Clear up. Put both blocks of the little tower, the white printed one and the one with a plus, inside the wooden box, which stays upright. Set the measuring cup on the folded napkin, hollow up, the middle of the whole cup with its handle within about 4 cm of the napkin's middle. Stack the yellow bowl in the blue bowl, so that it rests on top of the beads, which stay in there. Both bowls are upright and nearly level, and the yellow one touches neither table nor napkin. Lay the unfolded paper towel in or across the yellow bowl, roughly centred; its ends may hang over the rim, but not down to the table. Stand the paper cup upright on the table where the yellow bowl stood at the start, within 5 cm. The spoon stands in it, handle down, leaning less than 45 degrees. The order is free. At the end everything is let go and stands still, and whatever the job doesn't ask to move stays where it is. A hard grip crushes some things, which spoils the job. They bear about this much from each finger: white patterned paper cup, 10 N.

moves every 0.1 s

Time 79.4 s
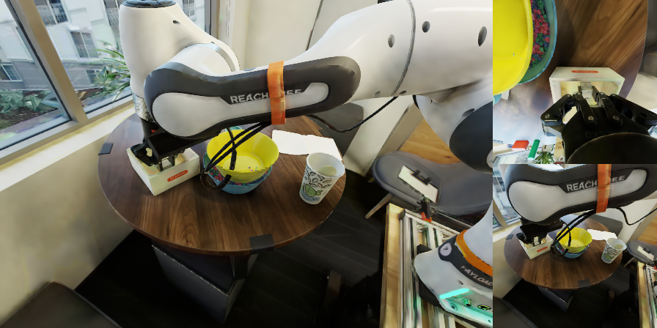C542 R455596344487598512428499431029e582525312

R506499499
R505499500
R504499500
R502499500
hold
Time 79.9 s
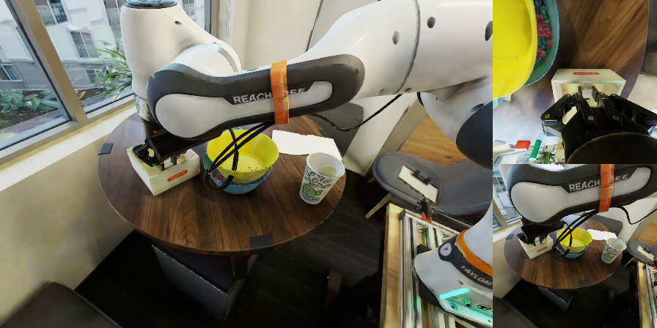C542 R456596344488598512427500432029e583523312

hold
hold
R500499500500500500514
R500499500500500500510
R500499500500500500510
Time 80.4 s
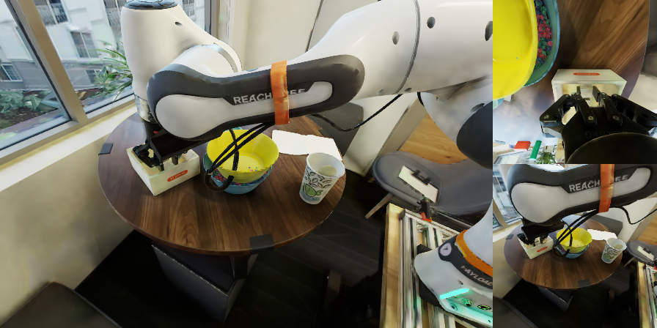C542 R457597344488599512427500432037e583523312

R499498500
R498496500
R498496500
R498496500
R498496500
R498498500
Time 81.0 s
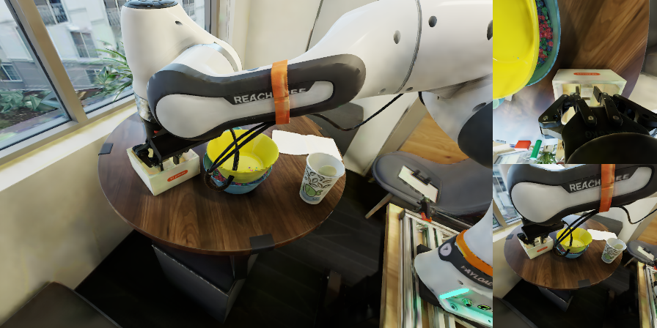C542 R457596344488598513427500432039e583523312

hold
hold
R499493500
R499485500
R504468503500500500510
R508453507500500500510
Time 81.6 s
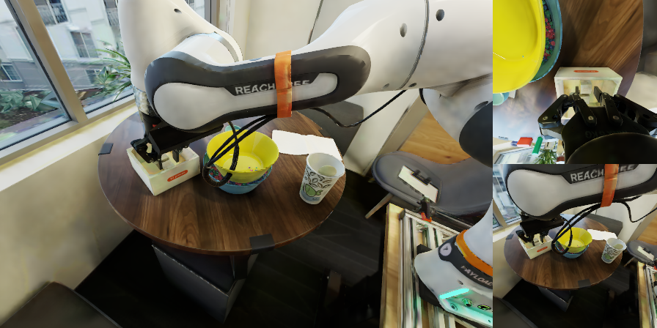C542 R457591344488598513427500432045e584522312

R522444520499504500508
R534440531497507499500
R548445542496511499500
R558451548494514499500
R569464547492517500500
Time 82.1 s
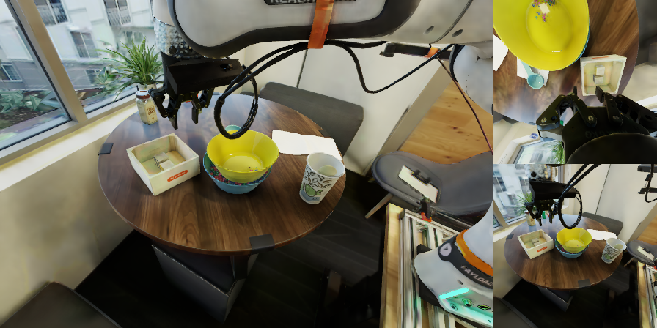C542 R469569359490599514419500441049e592511315

R577475543492519500500
R585491535491520499500
R591504527491521499500
R592518519492521500500
R592528515492522501500
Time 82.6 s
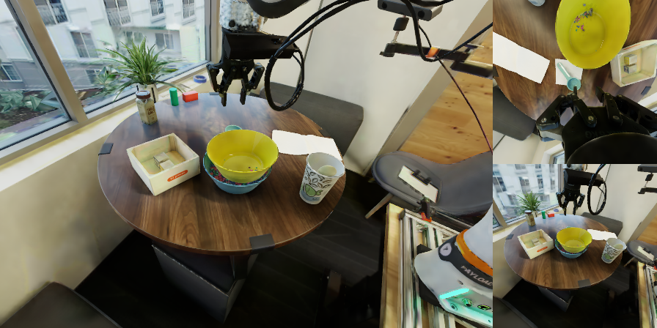C542 R499564377497600509406500465049e609496317

R592534511493522501500
R591536509494522502500
R590535509495521502500
R589533510496520502500
R587531511497518502500
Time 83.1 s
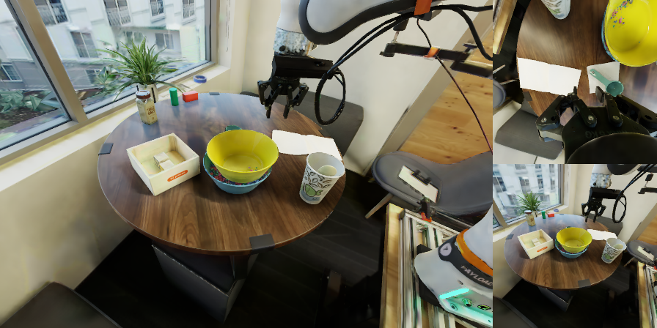C542 R532576385501600502400501492049e628486315

R585530512498517501500
R574526511500513501500
R564522510501510501500
R544515506502507502500
R530510503502504502500
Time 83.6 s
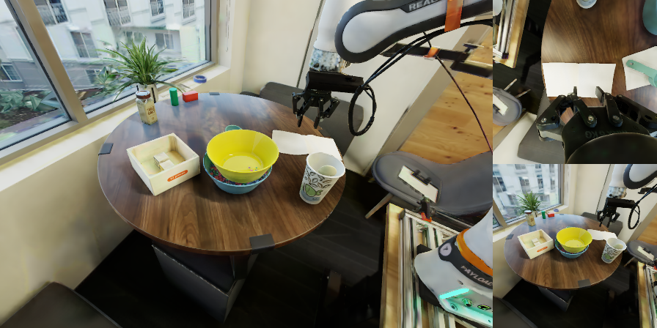C542 R558585390502600497400502509049e641483314

R515505501503502502500
R506502500503501502500
R501501501504500502500
R500500502504499501500
R499500502504499501500
